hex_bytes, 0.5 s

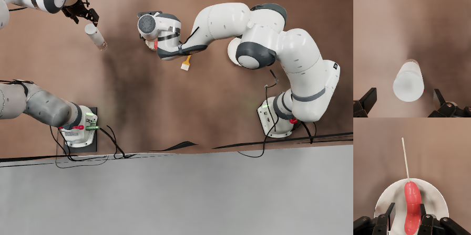R -126 1063 640, -3 92 38, 100 1 6, 41. L -432 908 622, 0 100 0, 99 0 -17, 88. Camera 1116, 0 98 17, 100 0 0

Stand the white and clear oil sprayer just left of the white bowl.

7C4B426EB8C87577DDCA87D281C91C80A7F84E6004
